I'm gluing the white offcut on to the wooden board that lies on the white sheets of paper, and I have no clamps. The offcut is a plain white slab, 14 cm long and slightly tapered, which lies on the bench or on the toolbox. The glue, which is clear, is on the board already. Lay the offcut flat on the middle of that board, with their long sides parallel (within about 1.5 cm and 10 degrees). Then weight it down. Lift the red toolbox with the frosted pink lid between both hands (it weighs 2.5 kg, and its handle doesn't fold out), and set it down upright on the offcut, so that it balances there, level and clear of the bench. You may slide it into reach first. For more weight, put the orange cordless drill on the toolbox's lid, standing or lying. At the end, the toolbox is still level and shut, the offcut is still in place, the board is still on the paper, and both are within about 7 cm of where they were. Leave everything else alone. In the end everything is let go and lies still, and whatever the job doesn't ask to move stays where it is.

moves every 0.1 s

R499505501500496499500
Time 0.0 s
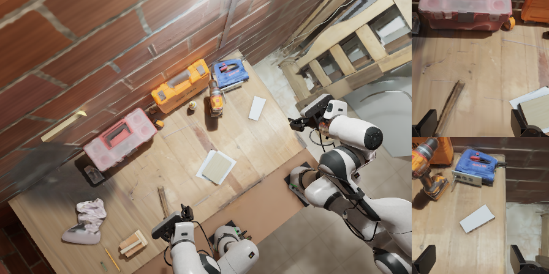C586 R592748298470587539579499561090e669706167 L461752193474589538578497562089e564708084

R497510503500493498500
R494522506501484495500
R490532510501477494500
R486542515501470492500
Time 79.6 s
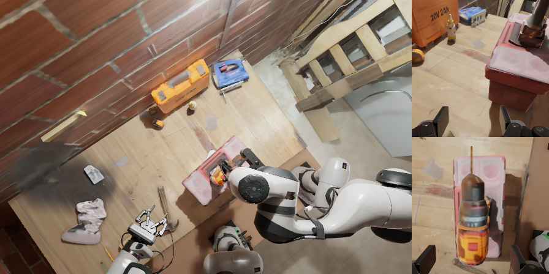C586 R521725233496600501567504426090e639679213 L443781188542561568587494451066e508707074

R561495533499501495500
R553503526499501495500
R544510520499501495500
R529515512499501495500
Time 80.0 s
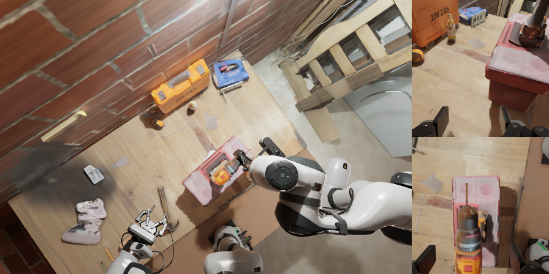C586 R534720240495600501567504426090e649680211 L443781188542561568587494451066e508707074

R518517507499501494500
R510518505499500494500
R507517505499500494500
R505516506499500494500
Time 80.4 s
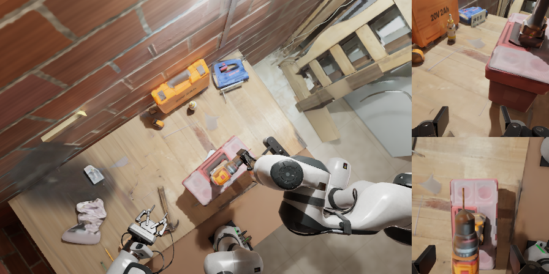C586 R536721241496600501567504426090e651681210 L443781188542561568587494451066e508707074

R505515506499501494500
R504513506499501495500
R502509505500501496500
R499505504
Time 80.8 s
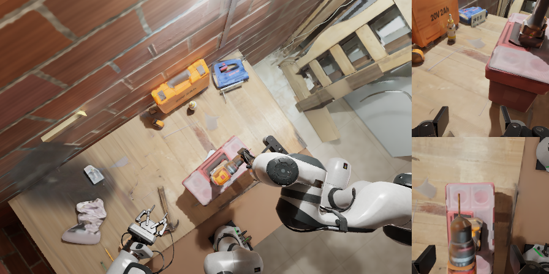C586 R538724242499600500566500425090e651681210 L443781188542561568587494451066e508707074

R497501502
R497499502
R498498501
R498496501
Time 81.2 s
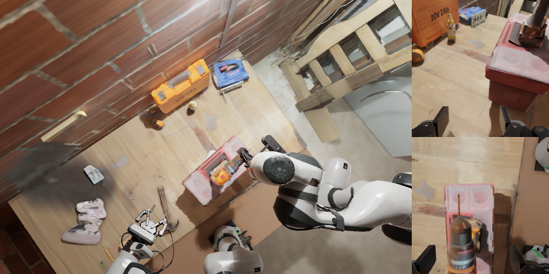C586 R538725242500600500566499425090e650681211 L443781188542561568587494451066e508707074

R498496501
R498496500
R499498500
hold
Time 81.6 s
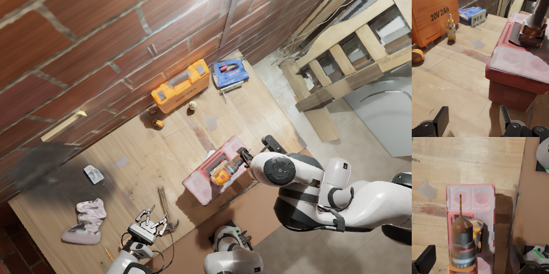C586 R537724242500600501567500425090e649681211 L443781188542561568587494451066e508707074

hold
hold
hold
hold
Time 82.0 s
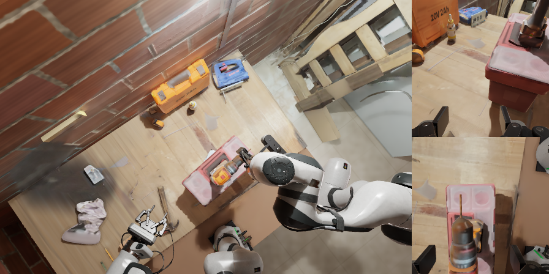C586 R537724242501600501567500425090e649680211 L443781188542561568587494451066e508707074

hold
hold
hold
hold
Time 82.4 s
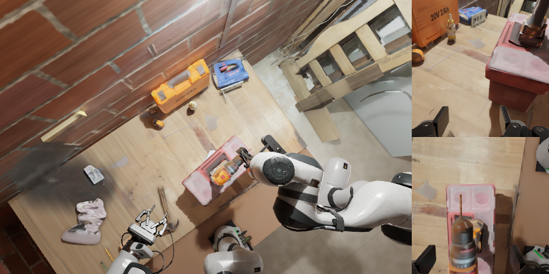C586 R537724242501600501567500425090e649680211 L443781188542561568587494451066e508707074

hold
hold
hold
hold
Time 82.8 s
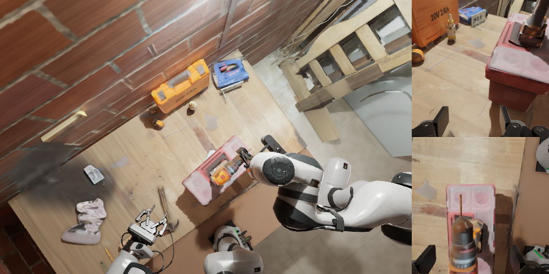C586 R537724242501600501567500425090e649680211 L443781188542561568587494451066e508707074

done
